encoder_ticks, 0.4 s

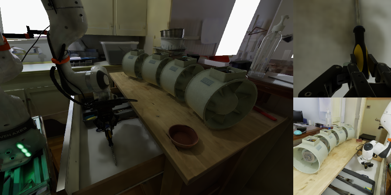R joints -28 14 16 -155 -69 147 -23, 315 -117 -140, -14 -42 -89, -96 27 2, 25. Camera 141 -597 321, 60 66 -45, 75 -66 3
1724,2211,2227,282,1267,3725,1792,25

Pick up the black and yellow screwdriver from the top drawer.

1740,2278,2214,334,1205,3728,1846,0
